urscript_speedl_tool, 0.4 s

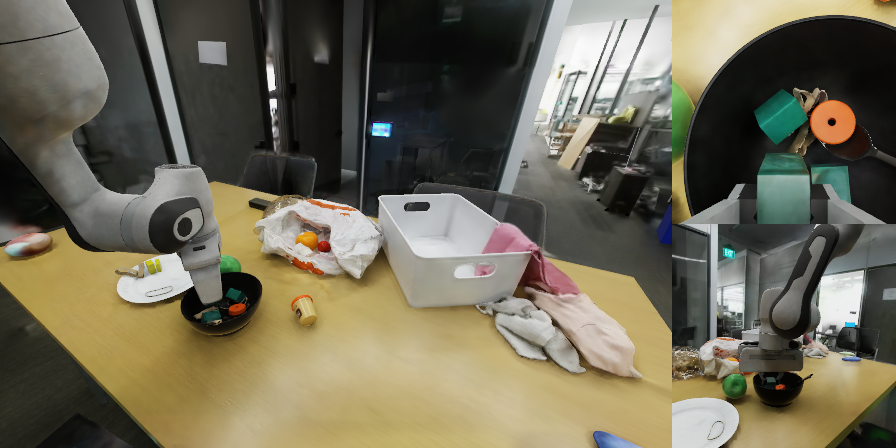R -284 406 478, 0 100 0, 49 0 -87, 27. Camera 477, 0 45 89, 100 0 0

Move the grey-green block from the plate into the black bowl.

speedl(in_tool([0.002, -0.001, 0.001, 0.01, 0.00, 0.00]), a=5)
rq_move(179)
